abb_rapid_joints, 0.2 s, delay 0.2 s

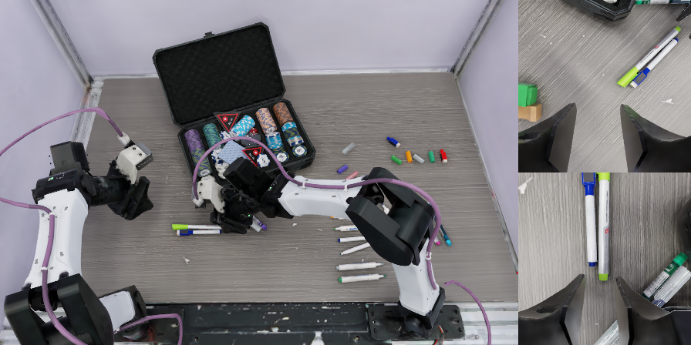R joints 55 115 72 -8 -22 -25, 230 116 39, 2 70 -71, 100 -3 0, 30. L joints 18 68 50 -49 40 53, 254 292 140, 48 -52 -71, -71 -71 5, 41. Camera -159 8 951, 50 2 -86, -1 -100 -3
T_ROB_R: MoveAbsJ [54.8,114.9,72.0,-7.8,-22.3,-25.3], vmax, fine, tool0;
T_ROB_R: g_MoveTo 29.7;
T_ROB_L: MoveAbsJ [17.7,67.6,50.1,-49.4,39.9,53.0], vmax, fine, tool0;
T_ROB_L: g_MoveTo 41.2;

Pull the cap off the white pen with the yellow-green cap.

T_ROB_R: MoveAbsJ [54.8,116.9,70.4,-3.5,-22.0,-25.2], vmax, fine, tool0;
T_ROB_R: g_MoveTo 30.6;
T_ROB_L: g_MoveTo 42.2;
